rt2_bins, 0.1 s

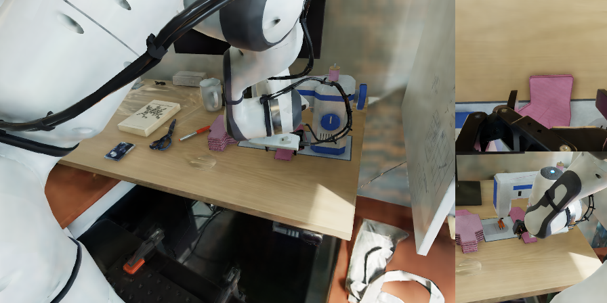R 676 0 28, 28 4 -96, -18 98 -1, 88. Camera -14 -303 610, 64 48 -60, 53 -84 -11

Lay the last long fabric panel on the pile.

0 129 128 126 128 128 128 0
